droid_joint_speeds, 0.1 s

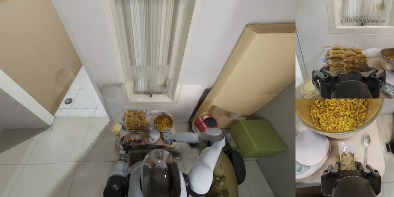R joints 9 50 -86 104 134 -1 58, 441 -151 20, 31 -3 -95, -9 -100 0, 40. L joints 105 -79 -33 -128 -9 14 4, 417 209 184, 95 -13 -29, -14 -99 -2, 102. Camera -66 34 1312, 64 -1 -77, -3 -100 -2

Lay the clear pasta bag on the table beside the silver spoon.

[-0.07, -0.03, 0.09, 0.00, -0.03, -0.03, 0.03, 0.71, 0.00, 0.00, 0.00, 0.00, 0.00, 0.00, 0.00, 0.00]
